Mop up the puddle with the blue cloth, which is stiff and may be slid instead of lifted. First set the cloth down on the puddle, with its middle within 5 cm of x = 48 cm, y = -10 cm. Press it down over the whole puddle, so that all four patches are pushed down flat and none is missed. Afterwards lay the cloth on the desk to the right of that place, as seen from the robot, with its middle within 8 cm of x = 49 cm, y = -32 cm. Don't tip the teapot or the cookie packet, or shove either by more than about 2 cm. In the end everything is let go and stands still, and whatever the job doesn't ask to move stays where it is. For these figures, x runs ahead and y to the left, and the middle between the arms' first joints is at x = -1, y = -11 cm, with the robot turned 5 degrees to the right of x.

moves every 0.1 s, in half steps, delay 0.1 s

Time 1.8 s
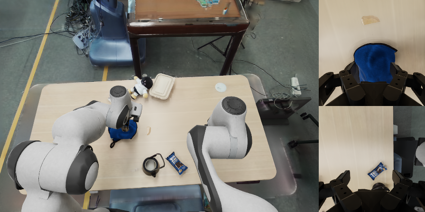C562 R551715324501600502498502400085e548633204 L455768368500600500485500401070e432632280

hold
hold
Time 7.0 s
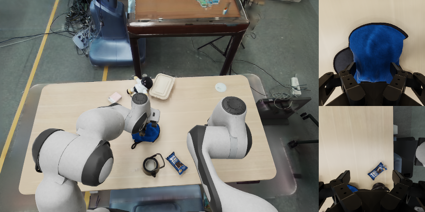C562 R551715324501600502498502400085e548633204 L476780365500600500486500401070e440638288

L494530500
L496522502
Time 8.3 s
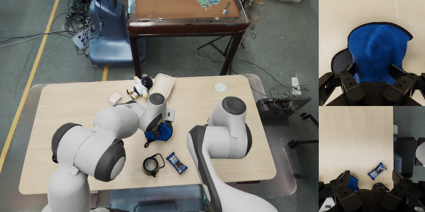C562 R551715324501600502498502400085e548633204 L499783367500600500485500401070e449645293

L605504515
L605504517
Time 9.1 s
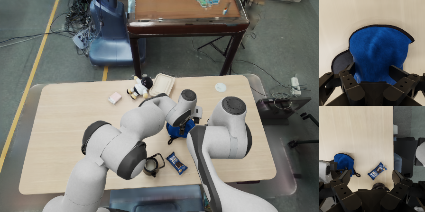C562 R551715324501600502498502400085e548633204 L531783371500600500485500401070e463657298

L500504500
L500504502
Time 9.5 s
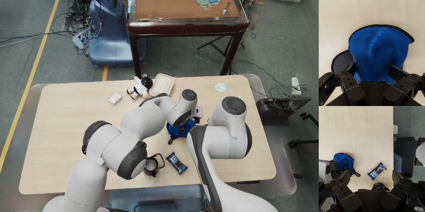C562 R551715324501600502498502400085e548633204 L532783372500600500485500401070e463658298

hold
hold
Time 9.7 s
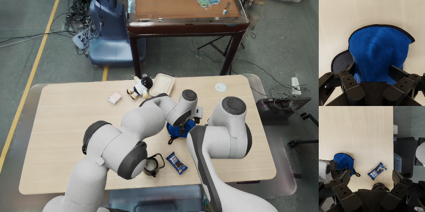C562 R551715324501600502498502400085e548633204 L532784371500600500485500401070e463658299

L500488502500500500515
L500474502500500500515
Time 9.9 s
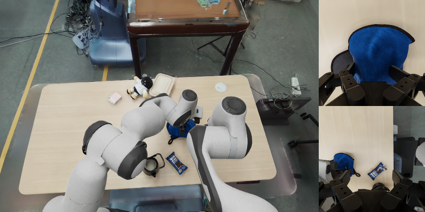C562 R551715324501600502498502400085e548633204 L532784372500600500486500401071e463658298

L500440500500500500512
L498414498
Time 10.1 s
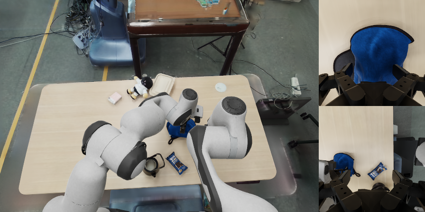C562 R551715324501600502498502400085e548633204 L532780372500600500486500401083e463656298

L498404494
L496410494
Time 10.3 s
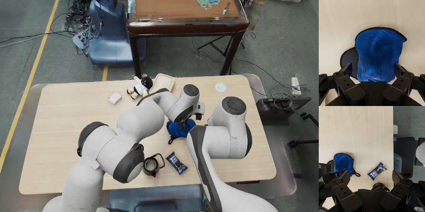C562 R551715324501600502498502400085e548633204 L532771372500600501486501401085e461652295

L498440496
L498462496
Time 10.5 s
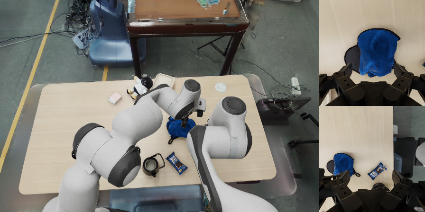C562 R551715324501600502498502400085e548633204 L532762372499600501486501401085e459649292

L500486496
L500494496
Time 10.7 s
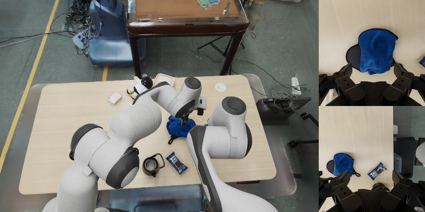C562 R551715324501600502498502400085e548633204 L532759372499600501486501401085e458648291

L500496498
L500496498
L500496498
hold
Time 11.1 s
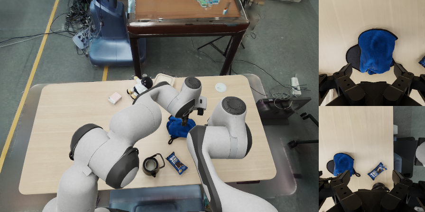C562 R551715324501600502498502400085e548633204 L532759372500600500486500401085e458648291

hold
hold
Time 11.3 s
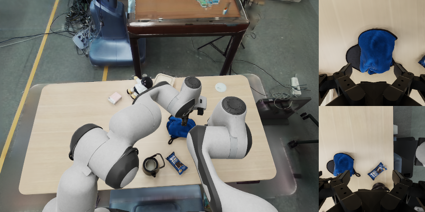C562 R551715324501600502498502400085e548633204 L532759372500600500486500401085e458647291

hold
L486488497
L474476495
L444448489
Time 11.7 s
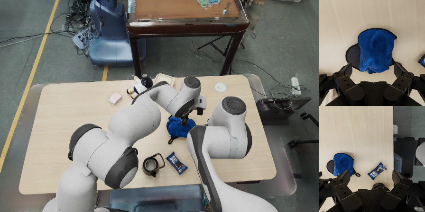C562 R551715324501600502498502400085e548633204 L530757372500600500486500401085e457646290

L427430484
L415422480
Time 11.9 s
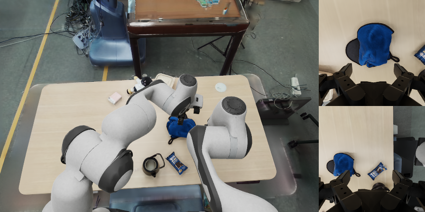C562 R551715324501600502498502400085e548633204 L524751371500600500486500401085e453642287

L419424480
L443450485
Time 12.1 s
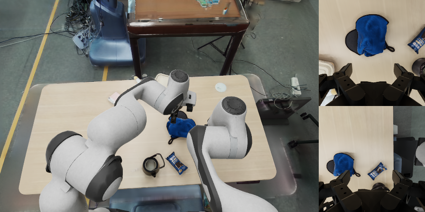C562 R551715324501600502498502400085e548633204 L515742369500600500486500401085e447636280

L464468492
L488492497
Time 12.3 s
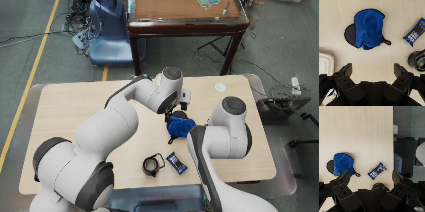C562 R551715324501600502498502400085e548633204 L509737367500600500486500401085e444633276

hold
hold
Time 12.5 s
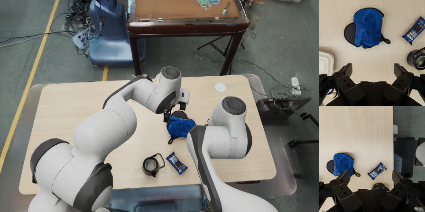C562 R551715324501600502498502400085e548633204 L508737367500600500485500401085e443632275

hold
hold
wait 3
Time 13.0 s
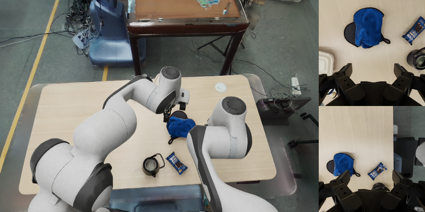C562 R551715324501600502498502400085e548633204 L508737367500600500486500401085e443632275

hold
hold
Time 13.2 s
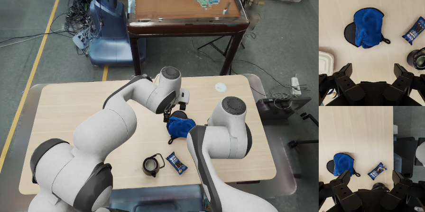C562 R551715324501600502498502400085e548633204 L508737367500600500486500401085e443632275

hold
hold
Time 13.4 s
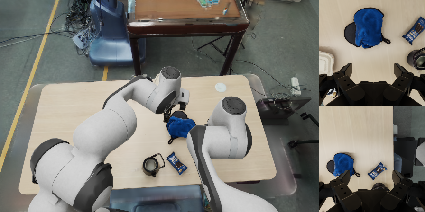C562 R551715324501600502498502400085e548633204 L508737367500600500486500401085e443632275

hold
hold
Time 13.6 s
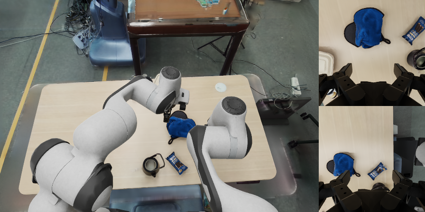C562 R551715324501600502498502400085e548633204 L508737367500600500486500401085e443632275

hold
hold
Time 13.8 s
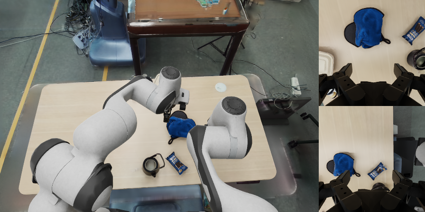C562 R551715324501600502498502400085e548633204 L508737367500600500486500401085e443632275

done
